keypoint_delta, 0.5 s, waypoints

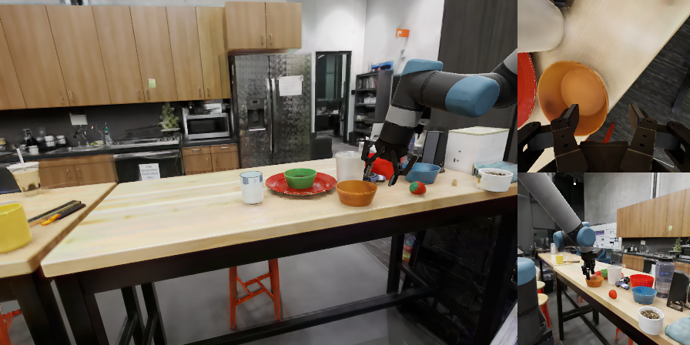R 328 235 675, -19 97 17, 72 26 -64, 57. Camera 327, -2 29 96, 100 6 0

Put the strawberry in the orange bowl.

R638514591541527463551487453
